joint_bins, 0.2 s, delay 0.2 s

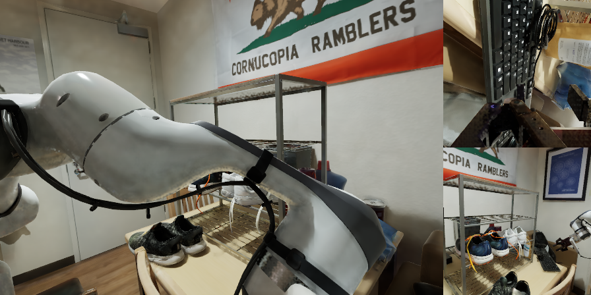R joints -63 44 4 -87 60 117 -43, 511 -523 127, 72 36 -60, 45 41 79, 52. Camera 110 -657 514, 67 73 -12, 73 -68 -6

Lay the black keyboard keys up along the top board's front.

128 128 128 128 128 128 128 153
